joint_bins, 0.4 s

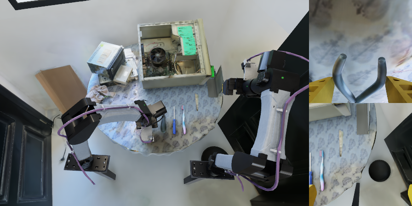R joints -13 76 97 -82 -5 -10, 275 -355 321, 49 -2 -87, -2 -100 1, 93. L joints -58 104 67 -45 -9 113, 205 26 50, 20 -4 -98, -15 99 -7, 53. Camera -136 -10 886, 50 0 -87, 5 -100 3

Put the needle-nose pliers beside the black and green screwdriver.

128 128 128 128 128 128 255 128 132 122 138 129 133 33
